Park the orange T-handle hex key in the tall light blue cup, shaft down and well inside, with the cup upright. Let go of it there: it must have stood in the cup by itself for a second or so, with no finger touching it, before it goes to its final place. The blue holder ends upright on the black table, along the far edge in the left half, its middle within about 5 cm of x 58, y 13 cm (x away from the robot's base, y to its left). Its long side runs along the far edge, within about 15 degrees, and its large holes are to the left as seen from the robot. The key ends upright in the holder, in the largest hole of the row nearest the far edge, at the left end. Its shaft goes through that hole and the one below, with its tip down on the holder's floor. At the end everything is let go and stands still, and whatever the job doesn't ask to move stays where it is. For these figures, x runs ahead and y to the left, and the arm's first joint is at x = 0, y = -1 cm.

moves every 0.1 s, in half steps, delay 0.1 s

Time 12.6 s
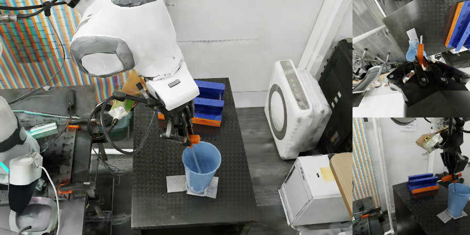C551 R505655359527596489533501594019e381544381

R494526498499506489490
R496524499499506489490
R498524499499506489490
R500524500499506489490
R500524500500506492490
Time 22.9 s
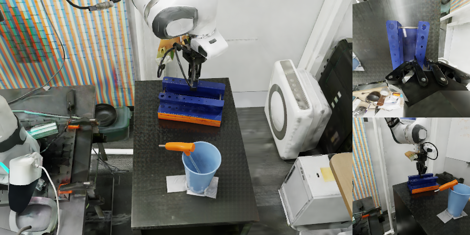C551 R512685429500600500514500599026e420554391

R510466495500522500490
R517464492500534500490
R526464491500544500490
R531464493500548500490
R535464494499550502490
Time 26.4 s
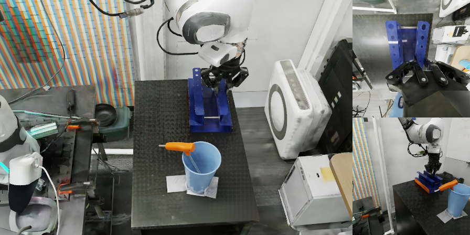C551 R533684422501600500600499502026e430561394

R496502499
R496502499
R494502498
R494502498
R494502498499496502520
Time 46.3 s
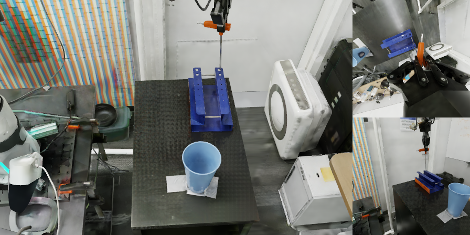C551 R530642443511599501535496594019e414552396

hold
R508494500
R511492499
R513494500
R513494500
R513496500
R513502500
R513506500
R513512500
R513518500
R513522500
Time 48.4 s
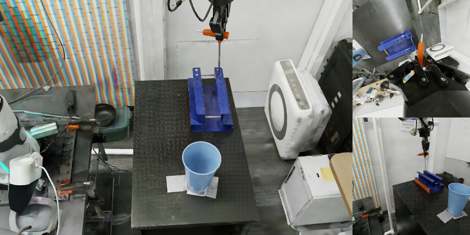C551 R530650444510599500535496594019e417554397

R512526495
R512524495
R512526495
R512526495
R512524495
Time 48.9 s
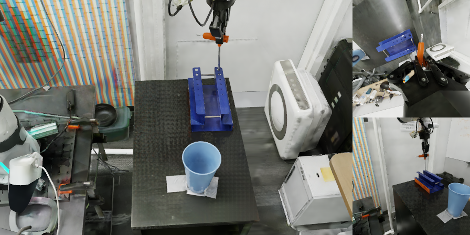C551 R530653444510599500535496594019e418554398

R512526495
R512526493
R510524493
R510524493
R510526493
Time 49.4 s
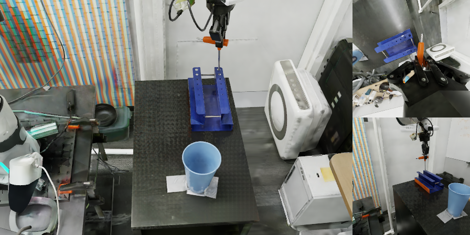C551 R530656444510599500535496594019e419555398

R510524493
R510524493
R510522493
R510520493
R509516492
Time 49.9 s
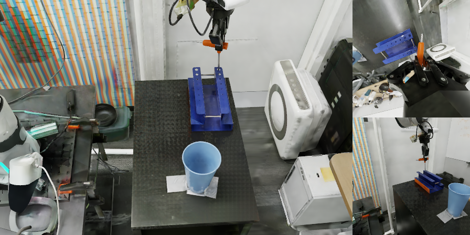C551 R531659444510599500535496594019e420555398

R509514492
R509510492
R509508492
R510508493
R510508493
R509508492
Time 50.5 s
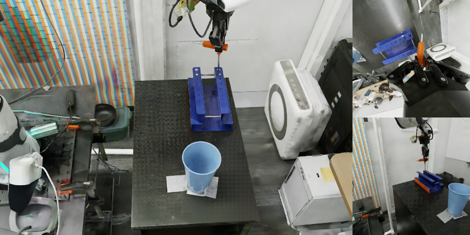C551 R531660444510599500535496593019e420556399

R508506494
R505502497
hold
hold
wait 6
R502498501500500500525
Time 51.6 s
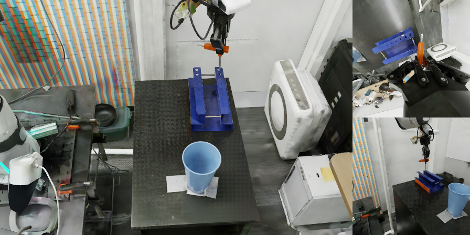C551 R532661443511599500535496593019e421556399

R502498501500500500525
R500500500500500500525
R498500499500500500516
R498502499500500500506
R498502499
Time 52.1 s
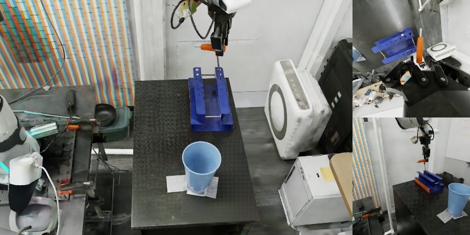C551 R532660443511599500535496593045e421556399

R498502499
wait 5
R498502499500500500505
R498502499500500500506
R498502499500500500505
hold
hold
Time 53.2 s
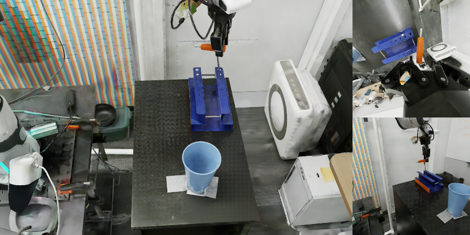C551 R532661443511599500535496593050e421556399

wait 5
R496466501500500500517
R492434500500500500517
R485388500500500500535
R479350500499500502525
R477374500499500502521
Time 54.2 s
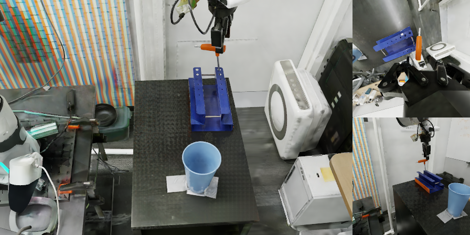C551 R532654443512599500535495593070e419555398

R479416500499500504515
R483462501499498504505
R489492503
R490502505
R490500505
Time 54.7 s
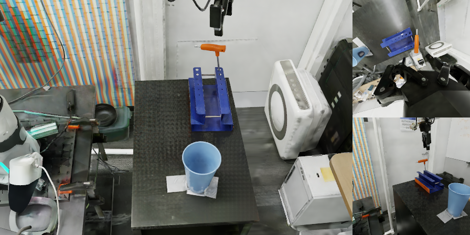C551 R531641443513599501536495593088e414552395

R494498505
R499496504
R501496502
R504496501
R504498501
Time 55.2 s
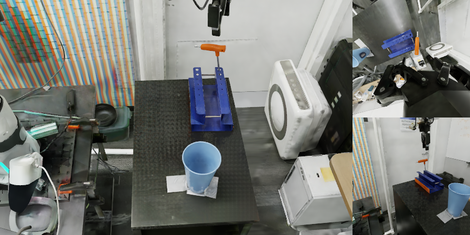C551 R529641443511599500535496594088e414552396

R504500501
hold
hold
hold
hold
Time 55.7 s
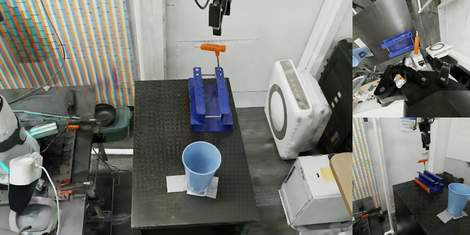C551 R530641443511599500535496594088e414552396

hold
hold
hold
hold
hold
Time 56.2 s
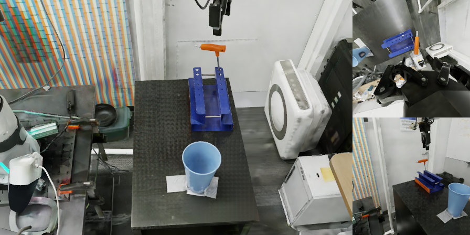C551 R530641443511599500535496594088e414552396

hold
hold
hold
hold
hold
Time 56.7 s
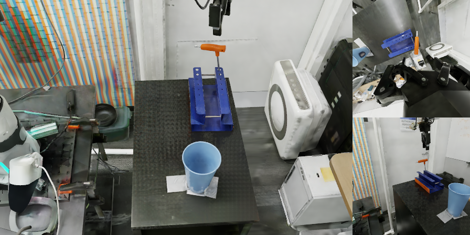C551 R530641443511599500535496594088e414552396

hold
hold
hold
hold
hold
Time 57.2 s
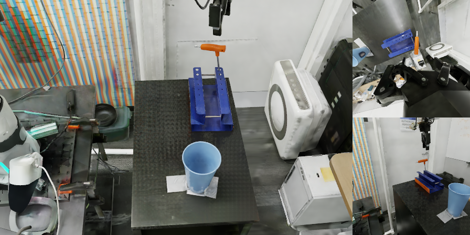C551 R530641443511599500535496594088e414552396

done
